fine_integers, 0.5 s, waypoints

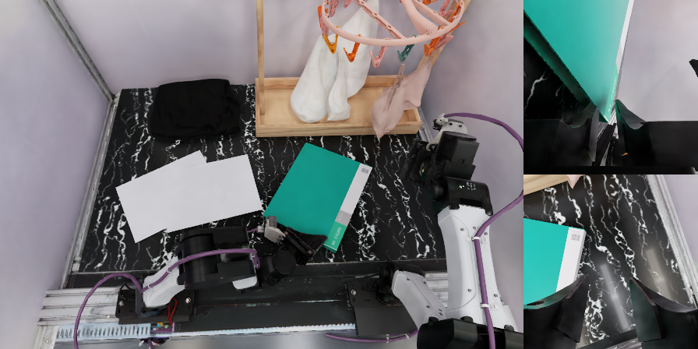R 261 -380 213, 71 -25 -66, -34 -94 0, 49. L 146 -147 34, 69 -68 -25, 16 -20 97, 20. Camera -104 20 899, 48 -1 -88, -4 -100 -1
26097,-38029,21339,26972,-4708,12249,4869,14591,-14711,3421,17293,6937,5753,1989

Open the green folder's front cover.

26100,-38036,21362,26973,-4707,12247,4971,14314,-14945,5391,16279,6167,6431,0
